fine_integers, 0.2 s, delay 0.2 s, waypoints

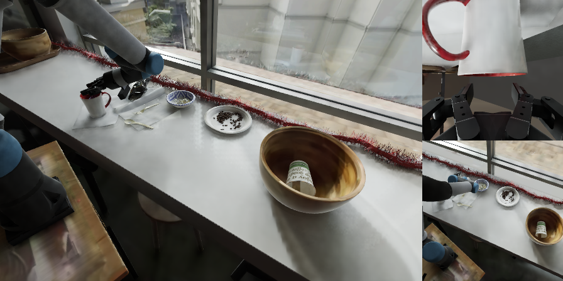R 309 435 135, -73 60 -33, -64 -77 0, 55. Camera 145 -541 589, 51 54 -67, 74 -67 2
30864,43525,13512,-21446,7775,15291,5527

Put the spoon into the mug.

30864,43525,16512,-22770,8937,13647,2536
